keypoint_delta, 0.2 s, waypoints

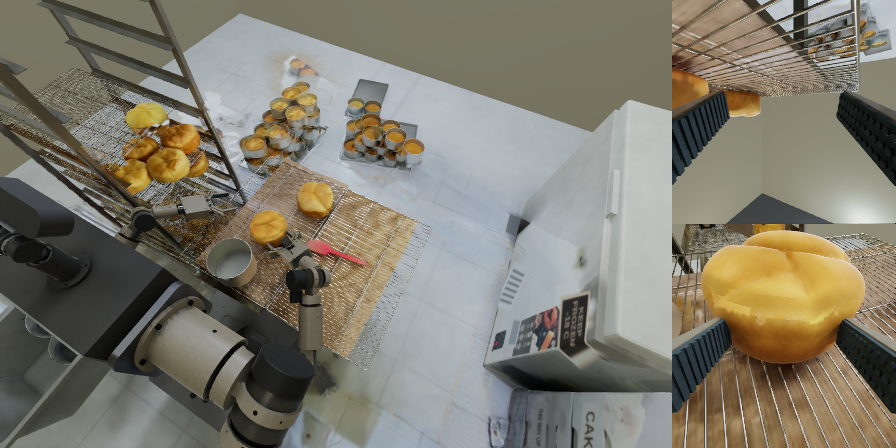R -206 985 524, -57 47 67, 76 0 65, 75. L -399 977 683, 79 39 46, -51 0 86, 75. Camera 1036, 1 86 51, 100 -1 0

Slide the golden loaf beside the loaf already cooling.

R489500510499500503509500505 L500500501500501496497501504
